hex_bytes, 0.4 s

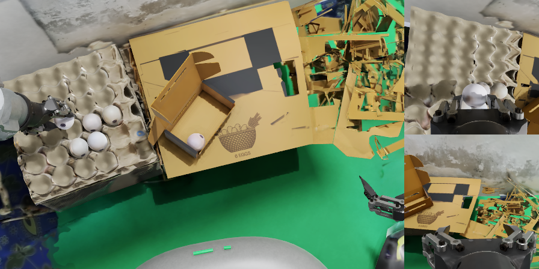R 347 1001 189, -30 60 74, 93 1 37, 97. L -296 1102 313, 25 95 18, 84 -30 45, 43. Camera 1382, 0 97 25, 100 0 0

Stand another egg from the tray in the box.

80080080080080080000058499E81E8158837389EF
